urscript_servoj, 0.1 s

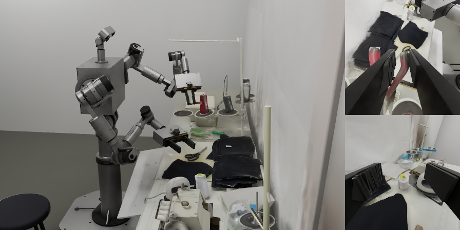R joints 125 -98 -118 -99 -68 111 61, 416 -353 186, 67 -73 -14, -73 -68 3, 72. L joints 22 87 -64 -100 -53 94 -8, 417 38 278, 21 -63 -75, -96 -28 -4, 23. Camera 512 -1836 884, -10 93 -34, 99 10 0
servoj([2.1793, -1.7068, -2.0613, -1.7256, -1.1931, 1.9456, 1.0683]) # right
rq_move(0) # right
servoj([0.3847, 1.5132, -1.1222, -1.7419, -0.9321, 1.6464, -0.1345]) # left
rq_move(174) # left

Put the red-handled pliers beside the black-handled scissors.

rq_move(1) # right
servoj([0.4021, 1.5990, -0.9301, -1.5792, -0.8171, 1.5766, -0.3629]) # left
rq_move(255) # left
